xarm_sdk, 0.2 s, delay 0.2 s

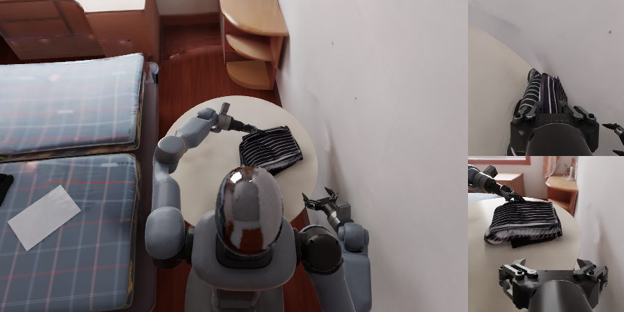R 302 -326 481, 79 22 -57, 27 -96 0, 103. L 608 -127 457, -6 -94 -33, -56 -24 79, 32. Camera -145 36 1622, 47 -1 -88, 1 -100 2
right.set_servo_cartesian([302.0, -325.6, 480.7, -179.7, -55.4, 15.4])
right.set_gripper_position(850)
left.set_servo_cartesian([607.6, -127.3, 456.5, 112.6, -30.7, -15.9])
left.set_gripper_position(264)

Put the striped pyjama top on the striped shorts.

left.set_servo_cartesian([604.3, -122.5, 437.4, 114.8, -30.1, -17.1])
left.set_gripper_position(0)
